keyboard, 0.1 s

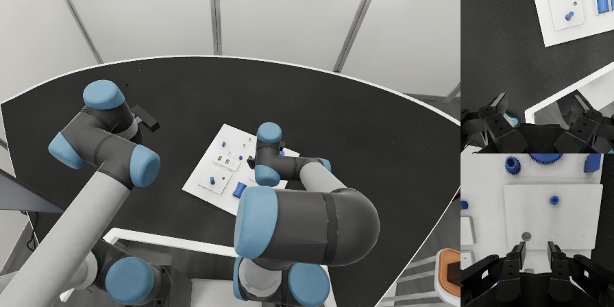R 113 982 494, 0 100 0, 89 0 -46, 31. L -286 724 417, 0 100 0, 74 0 -68, 85. Camera 1051, -1 86 52, 100 2 0

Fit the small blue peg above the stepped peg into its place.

R> d3 f1 w2
